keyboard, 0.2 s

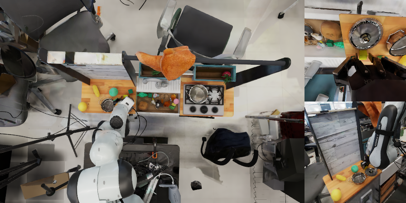R -181 1098 86, -1 90 44, -100 0 -3, 48. Camera 1123, 1 100 5, 100 -1 0

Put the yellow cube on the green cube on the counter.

> f1
